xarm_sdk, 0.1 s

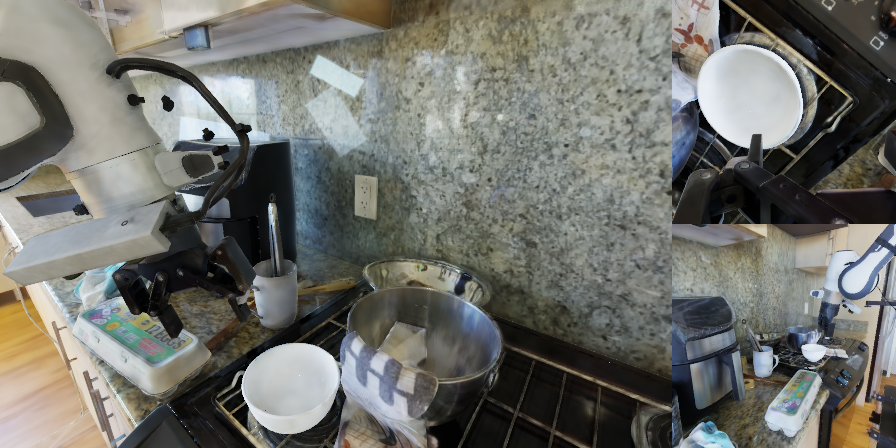R 461 -140 175, 23 -17 -96, -55 79 -28, 89. Camera 304 -472 427, 72 61 -33, 65 -76 0
arm.set_servo_cartesian([460.8, -140.1, 175.4, -164.0, 5.1, -143.4])
arm.set_gripper_position(850)

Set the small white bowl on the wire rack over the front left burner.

arm.set_servo_cartesian([462.1, -141.7, 176.5, -163.9, 5.1, -143.5])
arm.set_gripper_position(847)
